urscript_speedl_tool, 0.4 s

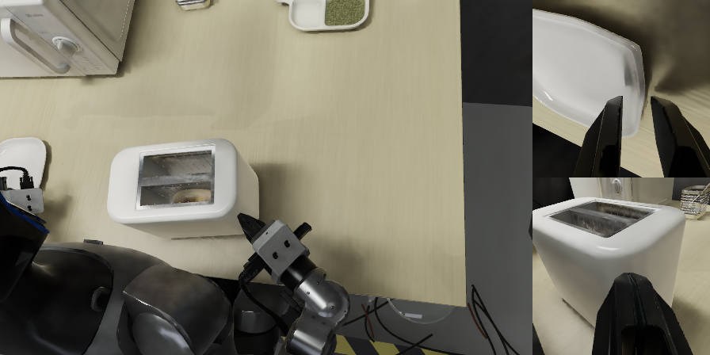R -146 560 114, -71 12 69, 70 11 70, 0. L -682 691 204, -34 87 36, -2 38 -93, 20. Camera 713, -19 94 30, 98 20 0

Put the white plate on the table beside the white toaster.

speedl(in_tool([0.000, 0.000, 0.000, 0.00, 0.00, 0.00]), a=5) # right
rq_move(255) # right
speedl(in_tool([0.006, 0.005, 0.013, -0.01, 0.00, 0.00]), a=5) # left
rq_move(193) # left
